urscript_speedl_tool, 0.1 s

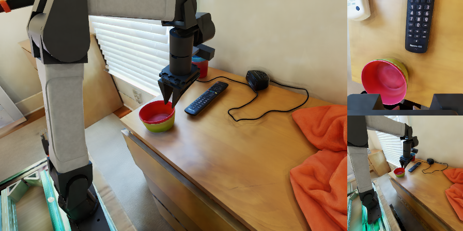R -68 339 495, -18 97 17, 77 25 -59, 23. Camera 453, -10 61 78, 99 17 0

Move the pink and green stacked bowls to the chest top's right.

speedl(in_tool([0.016, 0.000, 0.097, -0.01, 0.07, -0.02]), a=5)
rq_move(173)
